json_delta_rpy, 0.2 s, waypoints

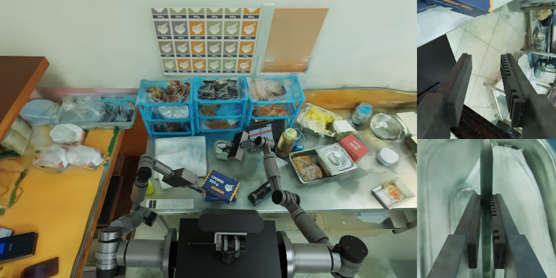R 618 -13 78, 32 52 -79, 94 -30 18, 7. L 305 102 219, -15 -71 -69, -20 -66 72, 21. Camera -116 42 1284, 56 3 -83, 3 -100 -1

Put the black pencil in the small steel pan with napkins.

{"right": {"position": {"x": -0.2, "y": 0.1, "z": -3.3}, "rotation": {"roll": 0.0, "pitch": 0.1, "yaw": 0.1}, "grip": 0.22}, "left": {"position": {"x": -0.1, "y": -0.2, "z": -2.3}, "rotation": {"roll": 0.9, "pitch": 1.0, "yaw": -0.7}, "grip": 0.24}}
